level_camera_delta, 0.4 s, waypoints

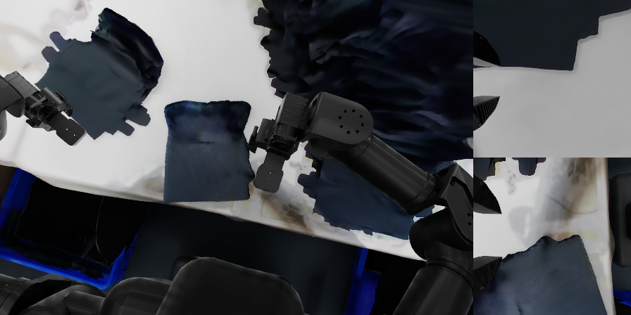R 75 875 227, -8 100 2, -95 -8 30, 50. L -476 944 337, -17 98 14, -65 0 -76, 36. Camera 992, 0 97 23, 100 0 0

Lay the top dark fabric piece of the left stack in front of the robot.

R456570512511462489499 L500500500500500500501
